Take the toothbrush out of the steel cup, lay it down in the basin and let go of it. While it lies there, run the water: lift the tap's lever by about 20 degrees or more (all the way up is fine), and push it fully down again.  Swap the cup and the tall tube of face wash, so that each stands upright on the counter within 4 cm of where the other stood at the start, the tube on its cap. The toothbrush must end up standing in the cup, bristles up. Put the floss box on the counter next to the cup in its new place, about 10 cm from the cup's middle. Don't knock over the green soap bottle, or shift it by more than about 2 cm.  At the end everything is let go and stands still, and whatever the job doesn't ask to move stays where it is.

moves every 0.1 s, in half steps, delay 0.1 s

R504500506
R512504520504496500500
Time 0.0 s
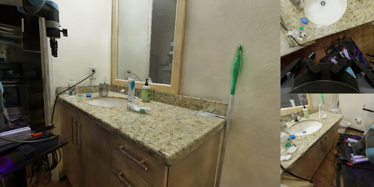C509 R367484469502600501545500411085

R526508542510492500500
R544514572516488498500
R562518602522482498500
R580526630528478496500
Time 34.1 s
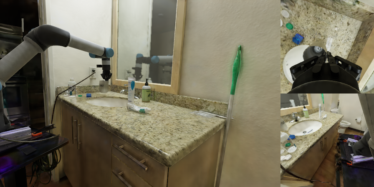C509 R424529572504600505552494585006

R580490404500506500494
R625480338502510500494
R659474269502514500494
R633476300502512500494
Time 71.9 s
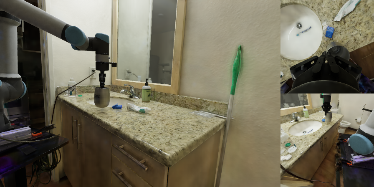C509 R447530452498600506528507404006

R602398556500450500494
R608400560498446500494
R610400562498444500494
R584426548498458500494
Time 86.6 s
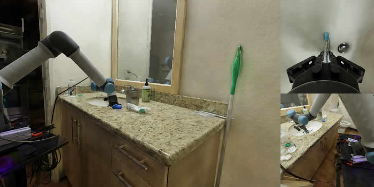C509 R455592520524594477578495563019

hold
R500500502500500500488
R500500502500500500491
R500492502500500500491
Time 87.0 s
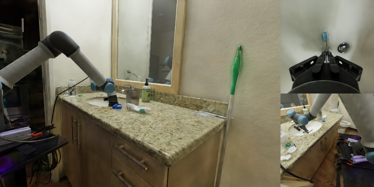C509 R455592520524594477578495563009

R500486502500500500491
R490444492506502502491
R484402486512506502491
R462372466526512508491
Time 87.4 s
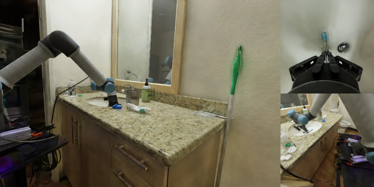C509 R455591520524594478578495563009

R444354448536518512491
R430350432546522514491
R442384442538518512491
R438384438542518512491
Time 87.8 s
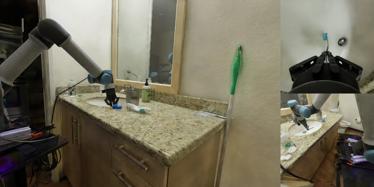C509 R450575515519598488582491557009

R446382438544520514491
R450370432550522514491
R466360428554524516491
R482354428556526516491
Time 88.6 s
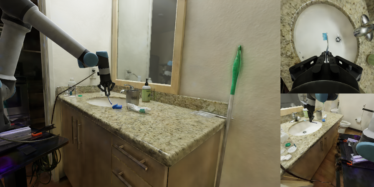C509 R444544499507596527592484535009

R568388452542520512491
R580386454542520512491
R588382454544520512491
R602370450548522514491
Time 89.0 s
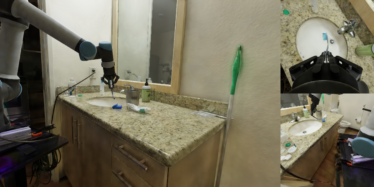C509 R453530493504589545596484522009

R612358446552524516491
R588386458540518512491
R590384456542520512491
R594382454544520512491
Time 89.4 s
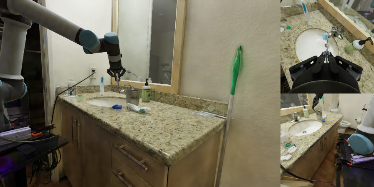C509 R465515487503579561599487511009

R604372450548522514491
R612362444552524516491
R588392456540520512491
R592388454542520514491
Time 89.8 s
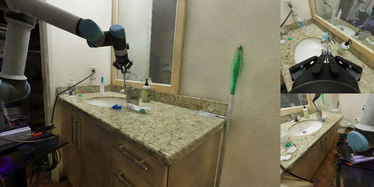C509 R477501482505567574600492500009

R594386452542520514491
R576410462534516512491
R554434472524512508491
R532460484514506504491
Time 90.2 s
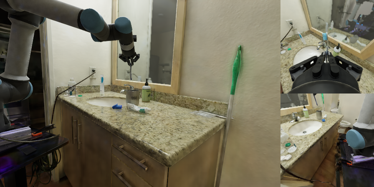C509 R487489477508554584600498492009

R516478492508504502491
R508488496
R504494498
hold
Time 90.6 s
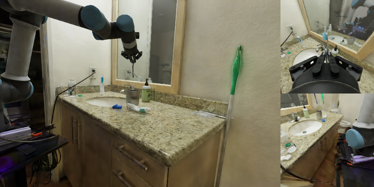C509 R490485475509550586599500489009

hold
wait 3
R504526498
R512592492498500502491
R516674484496502506491
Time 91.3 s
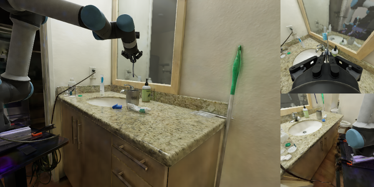C509 R491485475510550586599500489009

R512746478496504508491
R506714480496504506491
R494720480498504508491
R488680484498502506491
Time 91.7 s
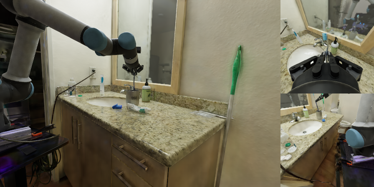C509 R493508473510551586599502488009

R488632488
R488586492
R492550494
R494526496
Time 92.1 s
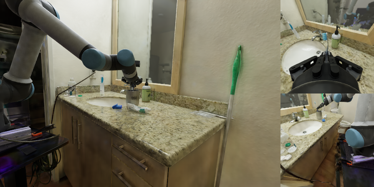C509 R492525471509551585599503487009

R496516498
R496510498
R496506500
R498504500
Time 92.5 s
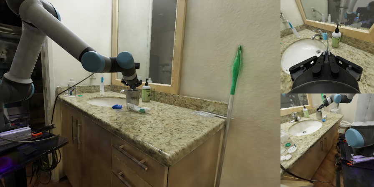C509 R492527471509552585599504487009

hold
hold
hold
hold
R500498500500500500519
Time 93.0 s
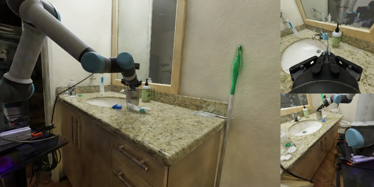C509 R491528471509552585599504487009

R500498500500500500519
R500498500500500500519
R500498500500500500519
R500498500500500500516
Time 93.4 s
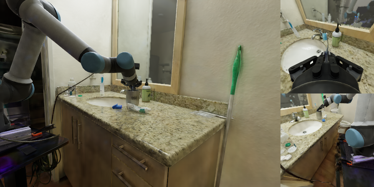C509 R491528471509552585599504487019

hold
hold
hold
R500490492
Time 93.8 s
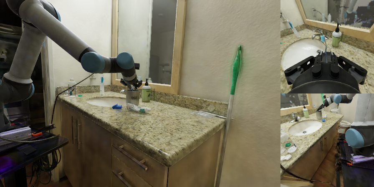C509 R491528471509552585599504487028

R500482482
R498462458500500500504
R496444438
R494424416500500500509
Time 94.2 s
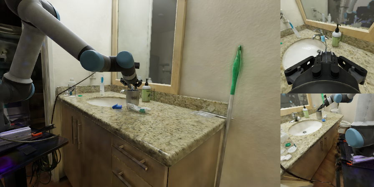C509 R491526469509552585599505487028

R490412400500500498509
R490402390500500498513
R488398384500502498511
R490420410500502498508
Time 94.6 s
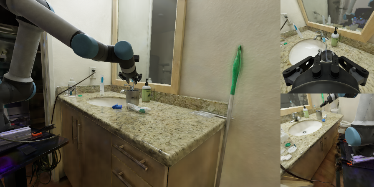C509 R490516458509552585599505487036

R492444438500500500505
R496466464
R498482482
R500490492
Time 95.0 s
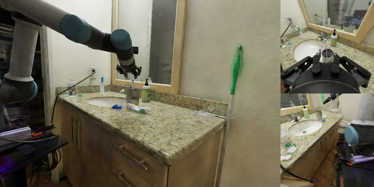C509 R489509449509552585599505487043

R500494496
hold
hold
hold
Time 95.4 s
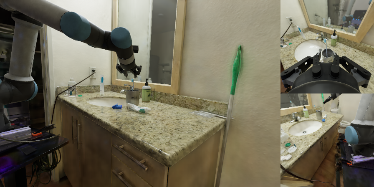C509 R489508448509552585599505487042

hold
hold
hold
hold
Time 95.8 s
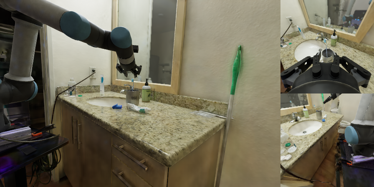C509 R489508448509552585599504487042

hold
hold
hold
hold
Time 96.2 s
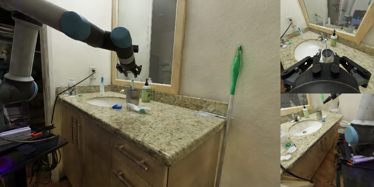C509 R489508448509552585599504487042

hold
hold
hold
hold
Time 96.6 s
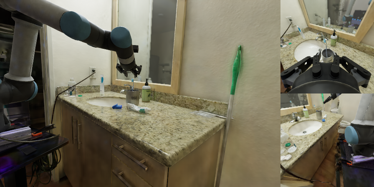C509 R489508448509552585599504487042

done
